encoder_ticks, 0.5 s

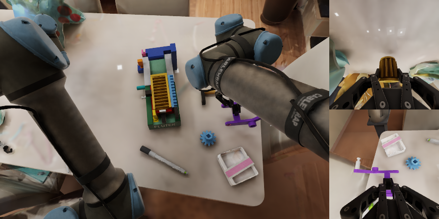R joints -54 -111 -98 -87 90 -154, 454 -135 88, -38 -25 -89, -21 96 -18, 15. L joints -52 -132 -90 -20 129 129, 583 790 78, -11 70 -71, -99 -16 0, 57. Camera 84 12 758, 45 15 -88, 16 -98 -8
1438,785,929,1058,3068,292,15,1452,541,1029,1816,3518,3512,57

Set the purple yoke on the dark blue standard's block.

1438,785,929,1058,3068,292,0,1429,661,960,1719,3327,3459,17
